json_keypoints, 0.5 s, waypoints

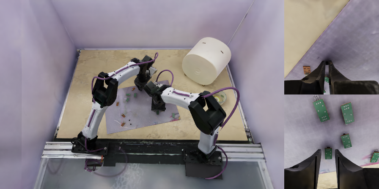R 253 -61 23, 28 -3 -96, 0 -100 3, 25. L 402 56 17, 14 -10 -98, -57 -82 0, 5. Camera -139 -23 915, 48 7 -87, 8 -100 -3
{"right": {"points": [218.6, -57.4, 138.1, 252.6, -37.9, 22.4, 252.5, -83.3, 23.7]}, "left": {"points": [384.9, 68.5, 135.0, 394.9, 46.1, 16.9, 408.8, 66.3, 16.8]}}

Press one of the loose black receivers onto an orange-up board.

{"right": {"points": [218.5, -57.7, 161.6, 252.5, -37.8, 46.0, 252.6, -83.4, 47.1]}, "left": {"points": [386.7, 73.7, 156.8, 397.6, 52.6, 38.6, 410.2, 70.6, 38.6]}}
